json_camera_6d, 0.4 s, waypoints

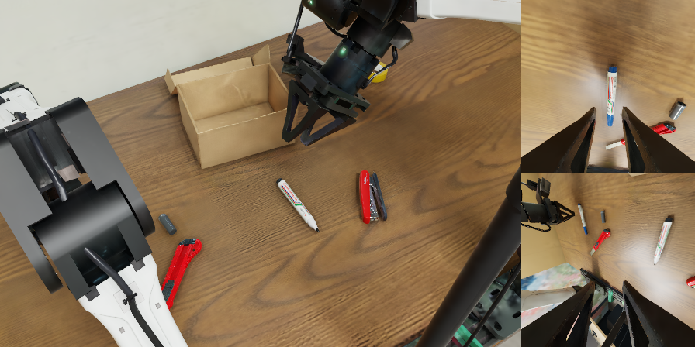R 54 -54 686, -54 76 37, 67 13 73, 38. L -294 95 742, 0 65 76, 77 -49 42, 36. Camera 694, 0 -65 -76
{"right": {"position": [0.054, -0.054, 0.686], "rotation": [-0.506, -0.640, 0.578, 0.673, 0.126, 0.729], "gripper": 0.038}, "left": {"position": [-0.294, 0.095, 0.742], "rotation": [-0.642, -0.581, 0.500, 0.766, -0.487, 0.419], "gripper": 0.036}}

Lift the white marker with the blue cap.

{"right": {"position": [0.054, -0.054, 0.686], "rotation": [-0.506, -0.640, 0.578, 0.673, 0.126, 0.729], "gripper": 0.038}, "left": {"position": [-0.290, 0.118, 0.768], "rotation": [-0.634, -0.571, 0.521, 0.773, -0.478, 0.417], "gripper": 0.036}}
